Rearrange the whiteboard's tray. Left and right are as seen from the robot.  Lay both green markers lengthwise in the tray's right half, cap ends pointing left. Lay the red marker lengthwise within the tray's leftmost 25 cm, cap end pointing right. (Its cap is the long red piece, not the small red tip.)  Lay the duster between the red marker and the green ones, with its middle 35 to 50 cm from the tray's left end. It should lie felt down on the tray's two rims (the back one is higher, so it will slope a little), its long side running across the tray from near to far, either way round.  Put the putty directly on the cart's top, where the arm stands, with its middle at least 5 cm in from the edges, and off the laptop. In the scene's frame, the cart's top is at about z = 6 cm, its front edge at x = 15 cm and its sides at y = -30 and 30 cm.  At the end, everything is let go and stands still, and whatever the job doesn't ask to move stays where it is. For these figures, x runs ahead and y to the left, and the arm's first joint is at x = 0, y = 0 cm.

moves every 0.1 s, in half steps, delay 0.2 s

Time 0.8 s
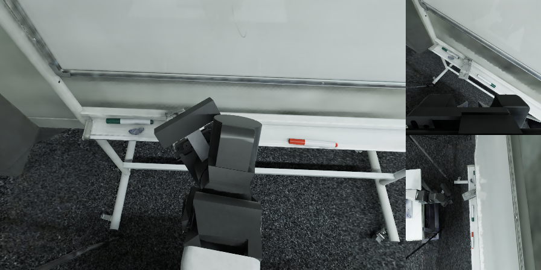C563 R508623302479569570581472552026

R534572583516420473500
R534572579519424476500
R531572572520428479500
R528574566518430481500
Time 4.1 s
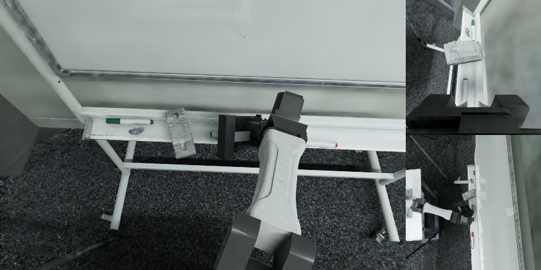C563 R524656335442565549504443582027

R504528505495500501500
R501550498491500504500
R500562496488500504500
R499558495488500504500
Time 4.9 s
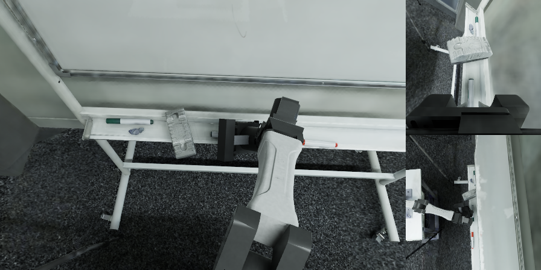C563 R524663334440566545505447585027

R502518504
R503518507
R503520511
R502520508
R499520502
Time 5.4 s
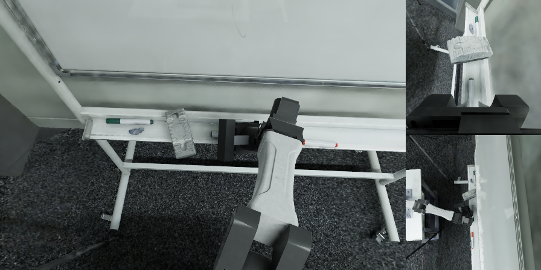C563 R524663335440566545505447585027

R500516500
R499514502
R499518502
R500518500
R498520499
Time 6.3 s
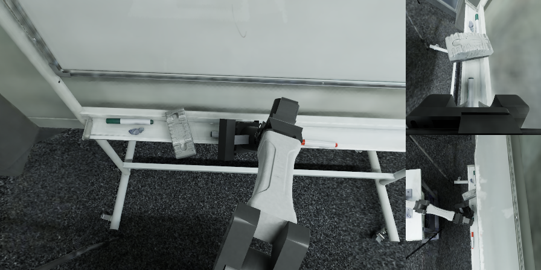C563 R524665336440566545505447584027

R497528493495500501500
R499524495
R498518496
R498518496
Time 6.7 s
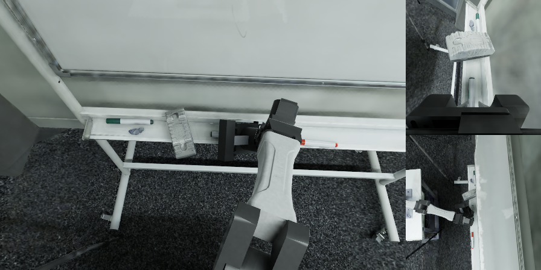C563 R524666335440566545505447585027

R498518496
R498518496
R498514496
R499508497
hold
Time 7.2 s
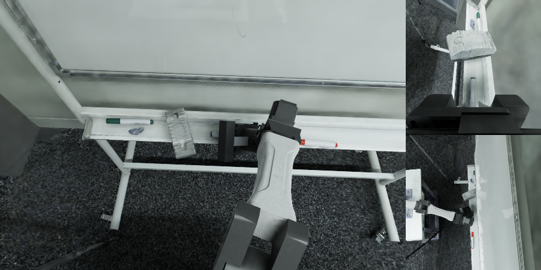C563 R524668335440567544506448585027

hold
R499504502500500500485
R500504504500500500485
R498506503498500499494
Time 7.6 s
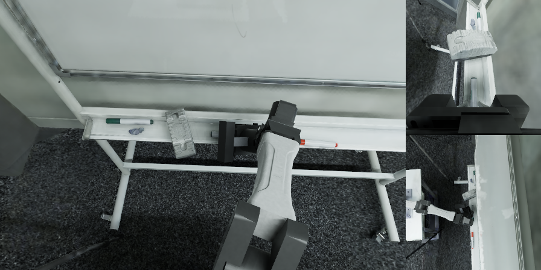C563 R524668335440567544506448585018

R499506502
R499506502
R499506502
R502472508504500498500
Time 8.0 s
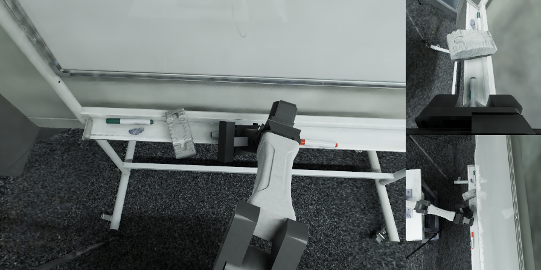C563 R524668335440567544505448585015

R504438512510500494500
R507414516516500493500
R508392519520500491500
R506394517520500491500
R507402516519500492500
R504422512513500494500
R502440508510500494500
R503444507509500496500
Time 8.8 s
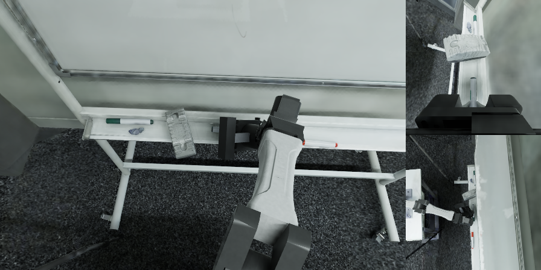C563 R525661337441566547505444583015

R503446507509500496500
R503448507509500496500
R501460505507500497500
R502480501
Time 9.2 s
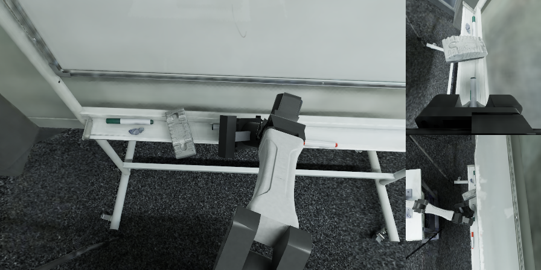C563 R525658337442565548504443582015

hold
R499510497
R499508497
R499508497
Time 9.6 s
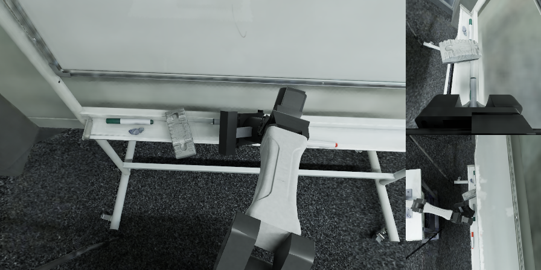C563 R525653338442564550503440580015

R498508499
R500508500
R500508500
R500506500
R500506500
R500506500
R511480502503512502500
R521452503508524502500
R537448496506544513500
R551440493507560520500
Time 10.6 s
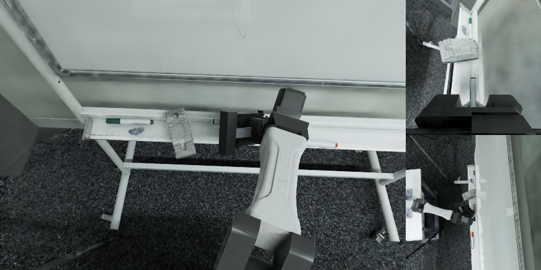C563 R526655338444564553506440580015

R567448486501578538500
R575470475493590551500
R581496469486600571500
R585510467485606584500
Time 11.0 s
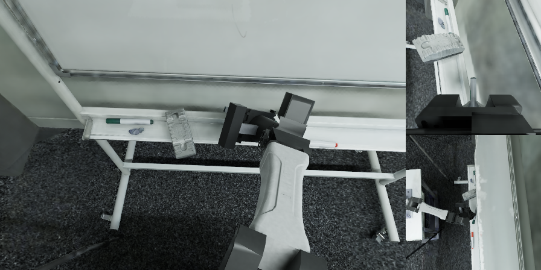C563 R535647339459553574537435567015

R587516471487610592500
R589516472491610597500
R589504479496610600500
R590504482499610599500
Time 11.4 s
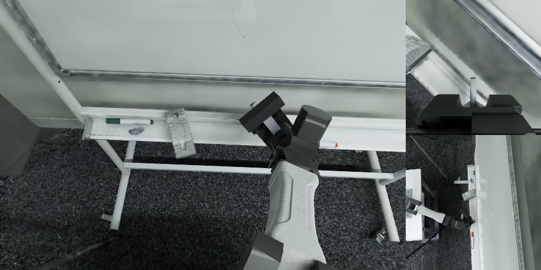C563 R549649336485546588585461535015

R592506487503610600500
R596500499511610595500
R603502508517610592500
R604512509520612591500
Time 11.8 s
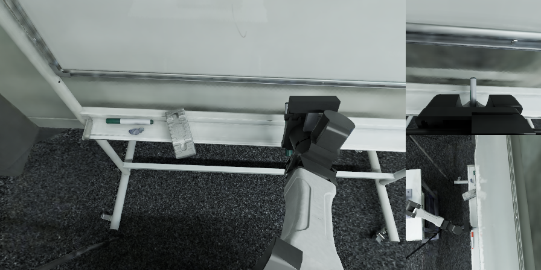C563 R561649333510545589599500489015

R605524511524614589500
R605530516527616584500
R600532524530614571500
R596532530531610561500
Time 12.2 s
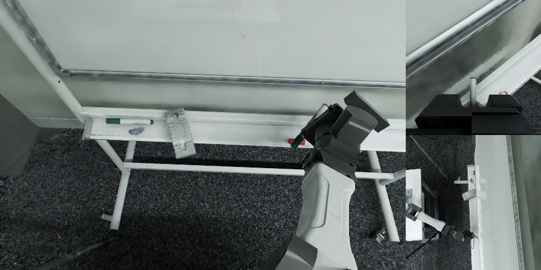C563 R578649334541550576564543437015

R586536528529598545500
R574542523528586535500
R548556513518560525500
R526570504509538517500
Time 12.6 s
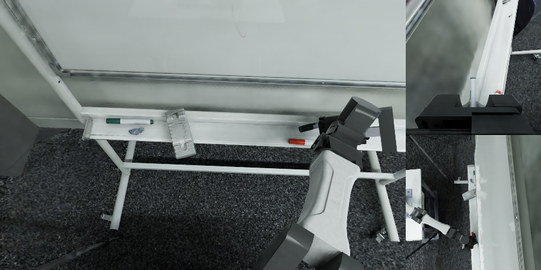C563 R589654338559556558519560422015

R510564499503520511500
R502554501500510507500
R501534503500506504500
R499522506
